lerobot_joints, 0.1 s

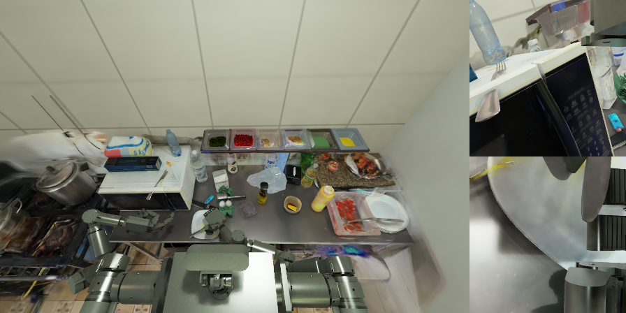R joints -88 119 -161 60 101 35 70, 371 132 67, -8 11 -99, -99 -16 6, 11, tips -60 -80 125, -61 -97 121, -35 -109 117, -6 -90 64. L joints -85 -43 -131 94 -119 -125 -22, 367 437 273, 93 2 -36, 2 -100 -1, 129, tips -62 47 147, -95 192 126, -73 218 120, -11 105 32. Camera -55 -61 1267, 64 3 -77, 2 -100 -3
{"right_j1.pos": -87.6, "right_j2.pos": 118.7, "right_j3.pos": -160.6, "right_j4.pos": 60.2, "right_j5.pos": 101.2, "right_j6.pos": 34.8, "right_j7.pos": 70.0, "right_grip.pos": 9, "right_thumb_x.pos": -60.2, "right_thumb_y.pos": -79.5, "right_thumb_z.pos": 124.6, "right_index_x.pos": -60.7, "right_index_y.pos": -96.5, "right_index_z.pos": 120.9, "right_middle_x.pos": -35.3, "right_middle_y.pos": -109.3, "right_middle_z.pos": 116.7, "right_ring_x.pos": -5.5, "right_ring_y.pos": -89.9, "right_ring_z.pos": 63.6, "left_j1.pos": -85.1, "left_j2.pos": -42.8, "left_j3.pos": -130.8, "left_j4.pos": 93.7, "left_j5.pos": -119.4, "left_j6.pos": -125.3, "left_j7.pos": -21.6, "left_grip.pos": 100, "left_thumb_x.pos": -61.6, "left_thumb_y.pos": 47.0, "left_thumb_z.pos": 146.6, "left_index_x.pos": -94.7, "left_index_y.pos": 191.8, "left_index_z.pos": 126.1, "left_middle_x.pos": -73.1, "left_middle_y.pos": 218.0, "left_middle_z.pos": 119.8, "left_ring_x.pos": -11.1, "left_ring_y.pos": 104.8, "left_ring_z.pos": 32.2}

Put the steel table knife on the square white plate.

{"right_j1.pos": -87.7, "right_j2.pos": 118.9, "right_j3.pos": -160.3, "right_j4.pos": 58.9, "right_j5.pos": 99.7, "right_j6.pos": 34.5, "right_j7.pos": 71.7, "right_grip.pos": 9, "right_thumb_x.pos": -60.2, "right_thumb_y.pos": -79.7, "right_thumb_z.pos": 124.4, "right_index_x.pos": -60.6, "right_index_y.pos": -96.4, "right_index_z.pos": 120.8, "right_middle_x.pos": -35.4, "right_middle_y.pos": -109.3, "right_middle_z.pos": 116.7, "right_ring_x.pos": -5.5, "right_ring_y.pos": -89.9, "right_ring_z.pos": 63.8, "left_j1.pos": -85.1, "left_j2.pos": -42.8, "left_j3.pos": -130.8, "left_j4.pos": 93.7, "left_j5.pos": -119.4, "left_j6.pos": -125.3, "left_j7.pos": -21.6, "left_grip.pos": 100, "left_thumb_x.pos": -61.6, "left_thumb_y.pos": 47.0, "left_thumb_z.pos": 146.6, "left_index_x.pos": -94.7, "left_index_y.pos": 191.8, "left_index_z.pos": 126.1, "left_middle_x.pos": -73.1, "left_middle_y.pos": 218.0, "left_middle_z.pos": 119.8, "left_ring_x.pos": -11.1, "left_ring_y.pos": 104.8, "left_ring_z.pos": 32.2}
